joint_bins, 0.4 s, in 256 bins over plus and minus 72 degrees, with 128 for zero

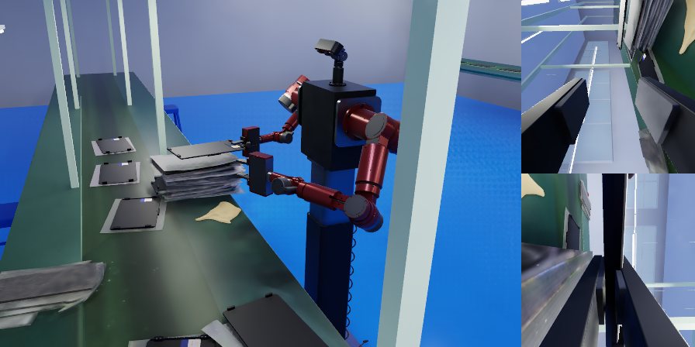R joints 46 -51 79 107 31 37 84, 289 -504 261, 95 32 1, -1 -1 100, 6. L joints -120 -61 156 -103 155 0 -104, 437 68 344, 45 -89 -1, 0 1 -100, 45. Camera 948 1675 935, -32 -88 -34, -94 34 0

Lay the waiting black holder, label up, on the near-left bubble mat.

132 146 134 99 134 147 152 0 128 128 128 128 128 128 128 149
